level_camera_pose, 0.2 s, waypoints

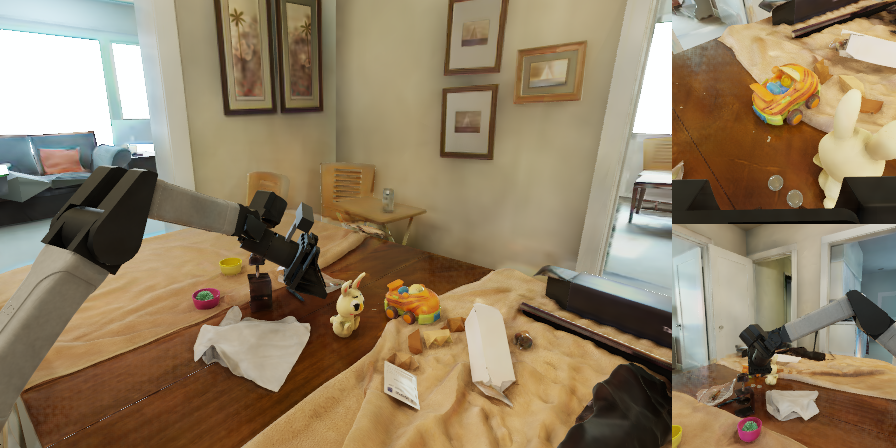R -31 372 749, 86 49 12, 10 7 -99, 32. Camera 437, 0 29 96, 100 0 0
R492593437586549512510507401032

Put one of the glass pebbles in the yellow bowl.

R491599434586551507508499400032
